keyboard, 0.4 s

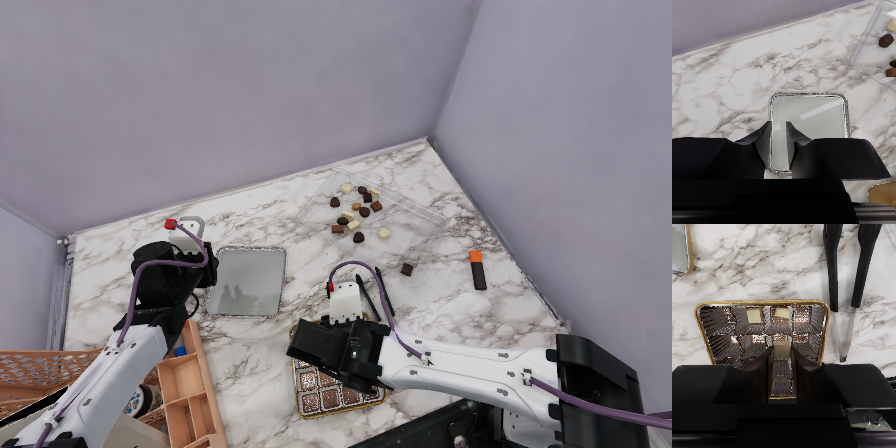R 17 687 124, -7 88 46, 99 -1 17, 25. L -300 660 308, 1 53 85, 100 0 -1, 26. Camera 756, 0 85 52, 100 1 0

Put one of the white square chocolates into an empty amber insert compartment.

R> s1 z15
